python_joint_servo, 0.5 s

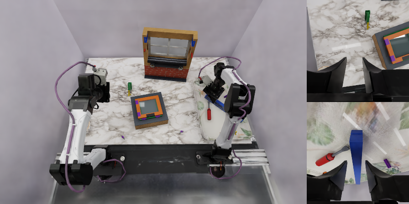R joints -7 120 93 -65 -2 -53, 363 -371 48, -2 3 -100, 72 -69 -4, 44. L joints -1 60 65 -46 6 5, 287 291 236, 74 -11 -67, -15 -99 -1, 39. Camera -167 47 949, 50 -1 -87, -2 -100 0
right.servo_j([-0.120, 2.086, 1.628, -1.135, -0.029, -0.927])
right.gripper.move(0.044)
left.servo_j([-0.013, 1.050, 1.138, -0.809, 0.105, 0.094])
left.gripper.move(0.039)

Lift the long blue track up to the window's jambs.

right.servo_j([-0.129, 2.102, 1.575, -1.077, -0.021, -0.921])
